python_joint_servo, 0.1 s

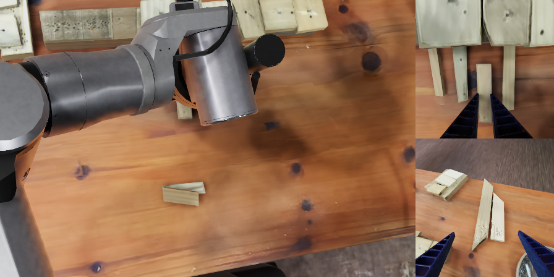R joints -22 -39 -9 -104 -46 68 -97, 533 -321 189, 76 21 -61, 27 -96 1, 103. L joints -81 33 -89 -88 66 66 9, 380 34 20, 20 -1 -98, -4 -100 0, 20. Camera 186 162 844, 12 -18 -98, -15 -97 16
right.servo_j([-0.388, -0.679, -0.163, -1.812, -0.806, 1.190, -1.691])
right.gripper.move(0.103)
left.servo_j([-1.412, 0.568, -1.559, -1.539, 1.145, 1.145, 0.149])
left.gripper.move(0.020)

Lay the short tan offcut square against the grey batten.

left.servo_j([-1.415, 0.553, -1.550, -1.483, 1.163, 1.133, 0.191])
left.gripper.move(0.000)
